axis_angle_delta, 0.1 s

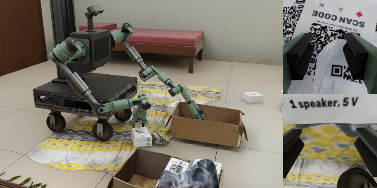R 296 17 66, -23 39 -89, -86 -51 0, 60. L 746 226 67, 59 -6 -81, -13 -99 -2, 35. Camera 949 -1670 987, -33 88 -34, 94 35 0

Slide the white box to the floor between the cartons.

right position: 0.5 -1.5 -0.7; rotation: -0.01 0.00 1.00 2.6; gripper: 6.2
left position: -0.2 1.0 -0.1; rotation: 0.00 0.01 -1.00 3.0; gripper: 3.5
